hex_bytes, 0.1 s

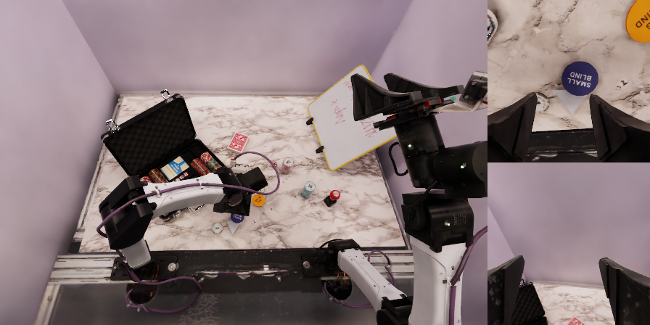R 244 308 358, -27 -42 86, 88 24 40, 83. L -20 829 307, 0 95 31, 99 3 -12, 57. Camera 889, 2 86 51, 100 -2 0

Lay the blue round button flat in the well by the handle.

8008008008008008000007EE81281B8057FC7F14CC
